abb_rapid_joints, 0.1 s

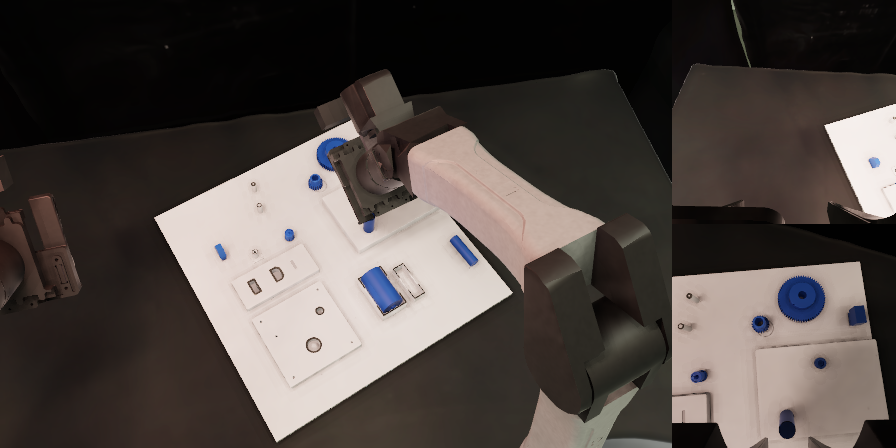R joints 13 105 81 -40 0 0, 396 -156 81, 44 10 -89, 23 -97 0, 35. L joints -1 72 71 -40 -1 0, 339 245 218, 75 0 -66, -1 -100 -1, 72. Camera -4 -3 809, 47 -12 -87, -25 -97 0
T_ROB_R: MoveAbsJ [13.4,104.8,81.5,-39.8,0.0,-0.2], vmax, fine, tool0;
T_ROB_R: g_MoveTo 34.5;
T_ROB_L: MoveAbsJ [-1.2,72.1,70.9,-40.1,-0.9,0.0], vmax, fine, tool0;
T_ROB_L: g_MoveTo 71.9;

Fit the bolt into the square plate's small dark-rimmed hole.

T_ROB_R: MoveAbsJ [13.6,106.5,81.1,-38.7,0.3,-0.2], vmax, fine, tool0;
T_ROB_R: g_MoveTo 34.1;
T_ROB_L: g_MoveTo 72.0;
